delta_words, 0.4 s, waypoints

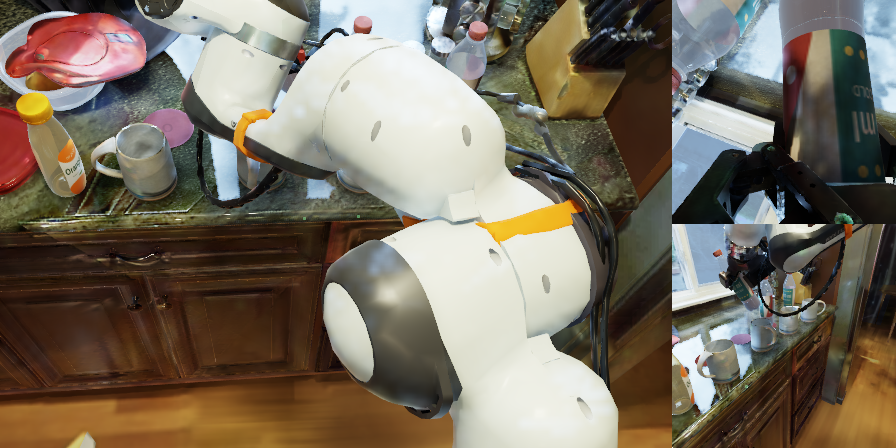R -37 650 778, 30 67 68, -92 39 2, 62. Camera 1091, 8 84 54, 100 -9 0

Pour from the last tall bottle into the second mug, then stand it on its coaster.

R left 21 down 44 near 4 tipaway 14 cw 9 tipleft 16 close 41
